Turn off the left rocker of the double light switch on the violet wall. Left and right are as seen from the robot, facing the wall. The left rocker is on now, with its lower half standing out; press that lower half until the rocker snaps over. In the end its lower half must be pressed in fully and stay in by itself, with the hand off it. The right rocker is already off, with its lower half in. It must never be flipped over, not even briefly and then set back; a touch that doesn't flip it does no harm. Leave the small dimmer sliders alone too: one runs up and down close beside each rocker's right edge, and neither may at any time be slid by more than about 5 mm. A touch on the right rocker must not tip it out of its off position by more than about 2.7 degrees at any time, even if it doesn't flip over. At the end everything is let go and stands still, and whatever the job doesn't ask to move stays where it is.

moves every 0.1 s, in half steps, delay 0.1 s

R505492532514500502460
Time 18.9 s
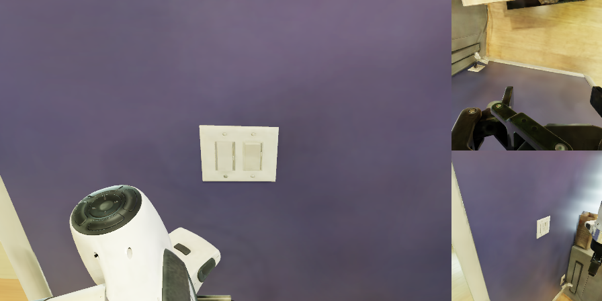C544 R485694346515599503401516493088e496619226

R512482564527500505460
R520472604543502507460
R532466628553502509460
R537462641560502509460
R540462644560502509460
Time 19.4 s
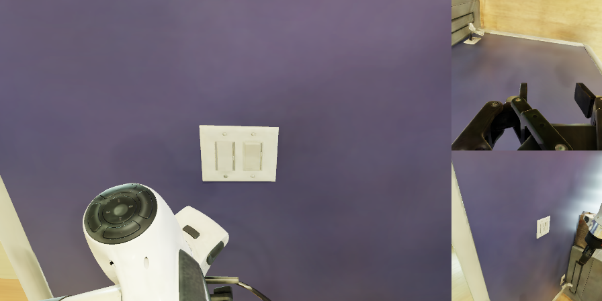C544 R487688367509594533401510498045e495618227

R538462646562502507460
R539464647562502507460
R537466641558502506469
R537470634553502506479
R531474621547502504488
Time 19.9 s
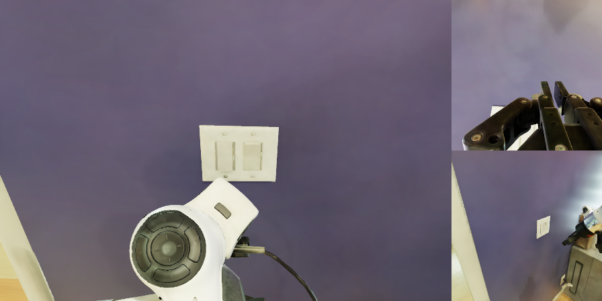C544 R492680393504574567400504502002e493613236

R530476609542502505500
R525482590532502502500
R521486575527500502500
R517486558518500501500
R516484546514500502500
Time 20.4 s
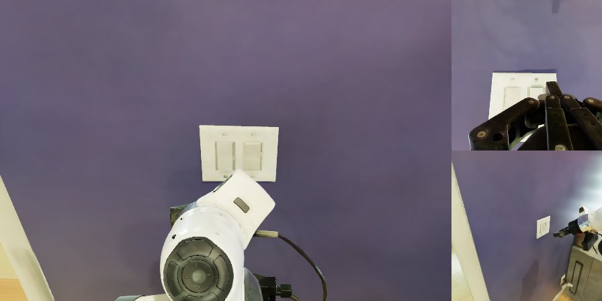C544 R494678405502561579400500503001e492607249

R512484534510500500500
R508484527507500499500
R505486519
R504488515
R504488512
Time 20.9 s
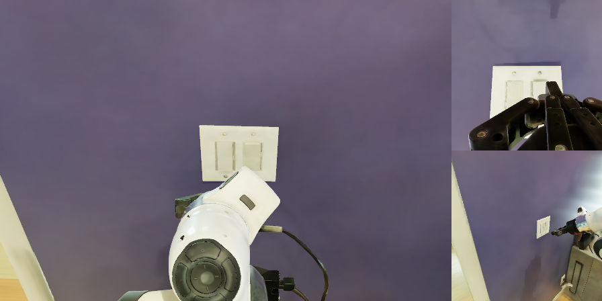C544 R495678408502558581400499503001e492606253

R504488512
R504488512
R503492510
R503496508
R501500504
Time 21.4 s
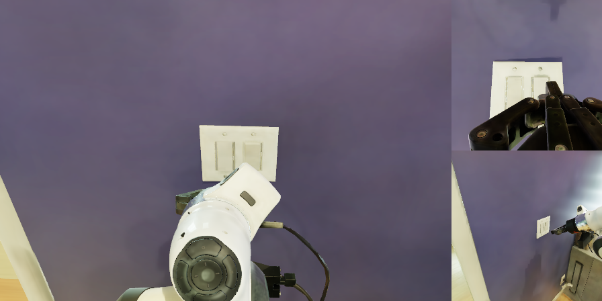C544 R496676409502558582400500503001e492605254

R501500502
hold
hold
hold
R501512517
R500524536
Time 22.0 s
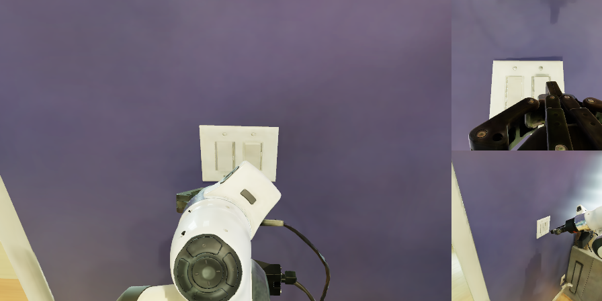C544 R496676410502557582400500503001e492605257

R503538559
R502550577
R502546577
R501540573
R500524558
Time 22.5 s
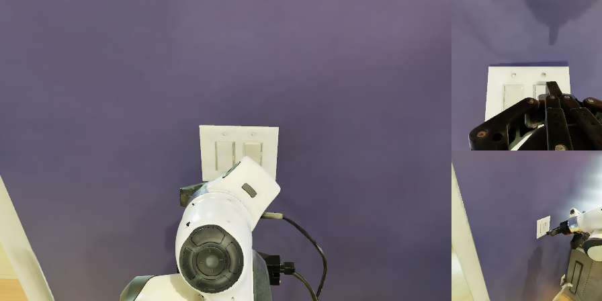C544 R496684421502558582400500503001e492603270

R499512544
R499502531
R497498522
R497496515
R497498512
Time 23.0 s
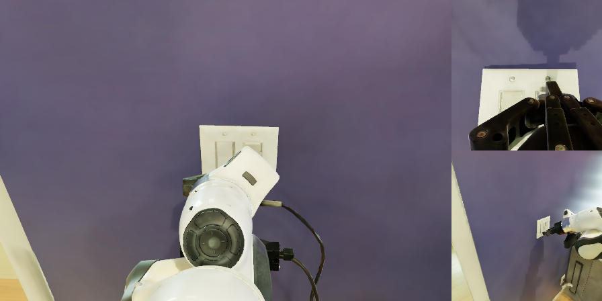C544 R497685426502558582400500503001e492603278

R497498510
R497500510
R497500510
R497500510
R496500508
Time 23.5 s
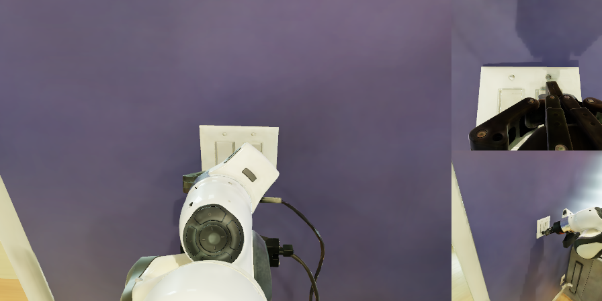C544 R497685427502558582400500503001e492603279

R498500507
R497500505
R497500505
R497500505
R497500505
R497500505
R497500505
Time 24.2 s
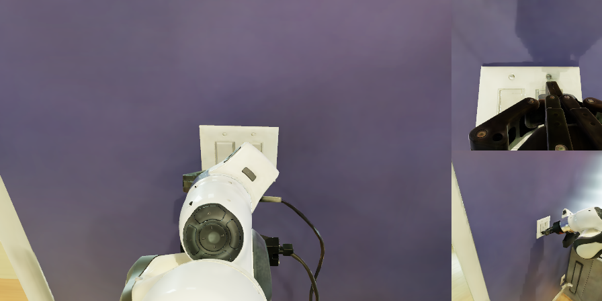C544 R497685427502558582400500503001e492603278

R497500505
R497500505
R497500505
R497500505
R497500505
R499498483
R499498460
R498484426500500500540
R498470390500500500540
R497452373500500500540
R497442363499500498540
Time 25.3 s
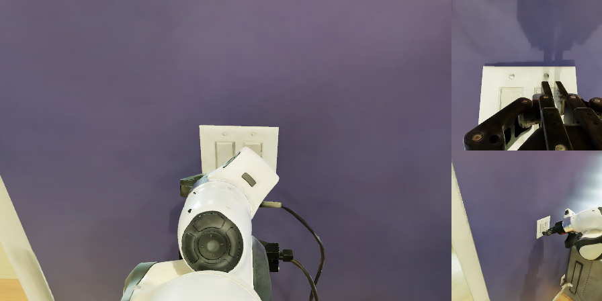C544 R496682421502556583400500503020e492603272

R498458387497500500540
R499478414496500498540
R499500440494500499540
R501512459494500499540
R501516469494500499534
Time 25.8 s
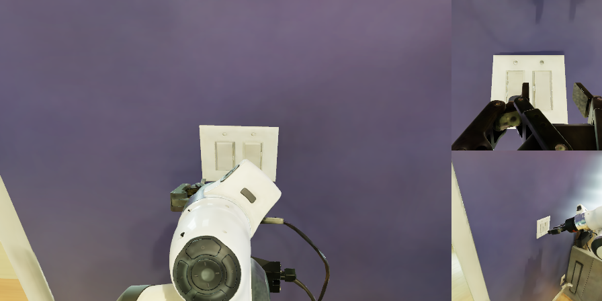C544 R496675411503555583400500504063e491605255

R501514472494498499525
R501508476494498499517
R501500482497498500508
R496496488
R493496495
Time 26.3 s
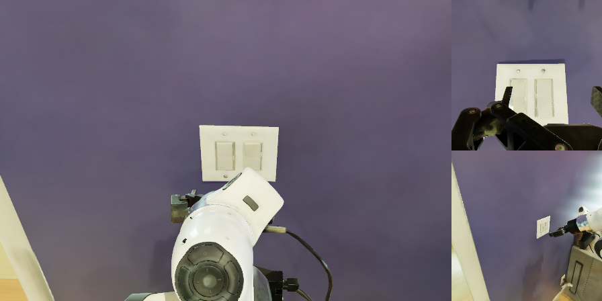C544 R497676407503557582400500504089e492606252

R494500499
R498502504
R501502504
R502502506
R502502506
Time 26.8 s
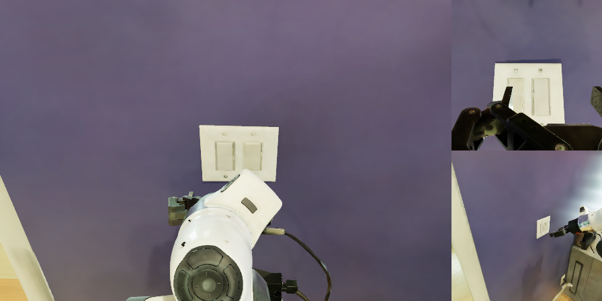C544 R496676407502557582400500503089e493606251

R499502506
R499502506
R499502506
R499502506
R499500506
R499498506
R499496506
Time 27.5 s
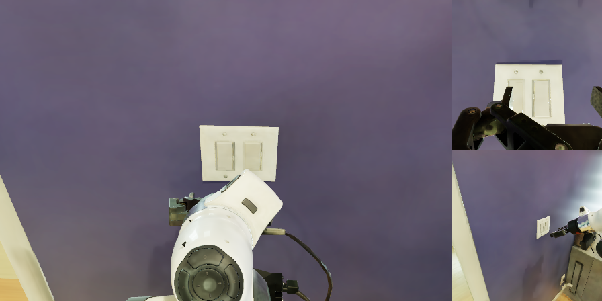C544 R496677407502558581400500503089e493606251

R499496506
R499496506
R501496504
R500498503
hold
hold
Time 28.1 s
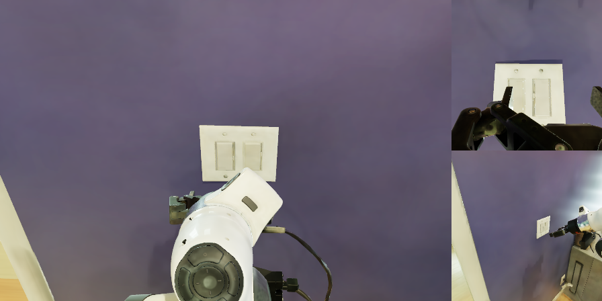C544 R496677407502558582400500503089e493606252

hold
hold
hold
hold
hold
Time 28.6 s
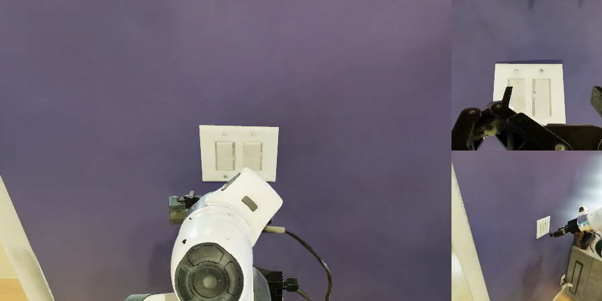C544 R496677407502558582400500503089e493606252

hold
hold
hold
hold
hold
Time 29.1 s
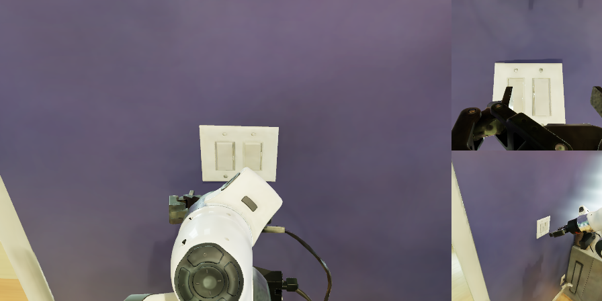C544 R496677407502557582400500503089e493606252

done
